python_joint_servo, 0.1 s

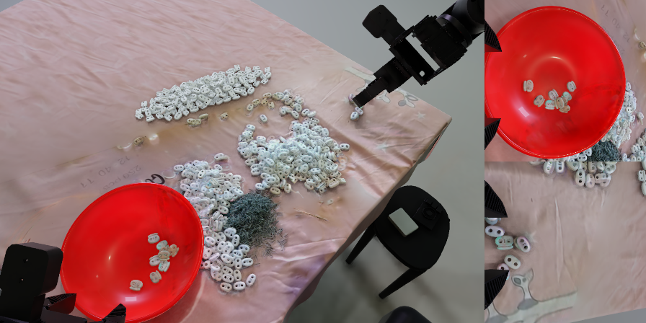R joints -55 -71 61 -101 -122 49 -49, 473 -358 45, 38 -2 -92, -5 -100 0, 57. L joints -111 73 -115 -97 53 37 -47, 504 352 134, 26 -43 -87, -85 -52 1, 70. Camera 265 279 722, 37 -38 -85, -73 -69 -1
right.servo_j([-0.958, -1.232, 1.068, -1.768, -2.130, 0.848, -0.849])
right.gripper.move(0.057)
left.servo_j([-1.942, 1.282, -2.011, -1.687, 0.917, 0.653, -0.825])
left.gripper.move(0.070)

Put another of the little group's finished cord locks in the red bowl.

right.servo_j([-0.899, -1.277, 1.072, -1.848, -2.012, 0.745, -0.764])
right.gripper.move(0.022)
